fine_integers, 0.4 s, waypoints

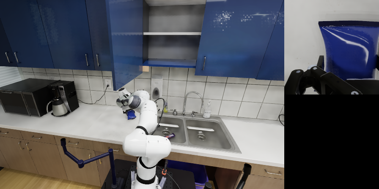R 744 307 233, 22 -20 -96, -37 89 -27, 88. Camera -556 -90 1069, 90 18 -40, 20 -98 0
74404,30686,23293,-5946,28842,-3542,8760

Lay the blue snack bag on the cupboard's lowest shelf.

74777,30923,22895,-6005,28755,-3504,8760
